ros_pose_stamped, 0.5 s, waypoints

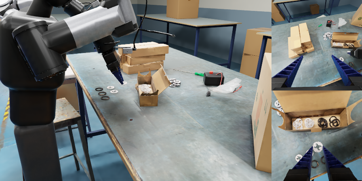R 333 39 74, 43 -16 -89, -38 -93 -1, 36. L 340 323 258, 78 -21 -59, -26 -97 -1, 103. Camera -2 -926 439, 36 86 -38, 92 -39 -1
right_pose: {position: {x: 0.3326, y: 0.0395, z: 0.0738}, orientation: {x: 0.953, y: -0.190, z: 0.232, w: 0.039}}
right_gripper: {position: 0.0364}
left_pose: {position: {x: 0.3403, y: 0.3228, z: 0.2584}, orientation: {x: 0.884, y: -0.120, z: 0.449, w: 0.056}}
left_gripper: {position: 0.1034}

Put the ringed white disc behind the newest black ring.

right_pose: {position: {x: 0.3047, y: 0.0391, z: 0.0178}, orientation: {x: 0.946, y: -0.175, z: 0.270, w: 0.049}}
right_gripper: {position: 0.0261}
